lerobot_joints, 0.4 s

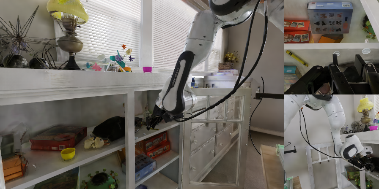R joints -7 37 -1 -129 1 198 3, 638 -92 -318, 51 -9 -85, 18 98 1, 36. Camera 193 559 -35, 61 -78 -11, -79 -61 -1
{"j1.pos": -7.0, "j2.pos": 37.2, "j3.pos": -0.8, "j4.pos": -128.5, "j5.pos": 0.9, "j6.pos": 197.9, "j7.pos": 2.8, "grip.pos": 41}

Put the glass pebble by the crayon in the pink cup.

{"j1.pos": -9.1, "j2.pos": 41.7, "j3.pos": 0.2, "j4.pos": -124.0, "j5.pos": -1.1, "j6.pos": 200.3, "j7.pos": 2.1, "grip.pos": 41}
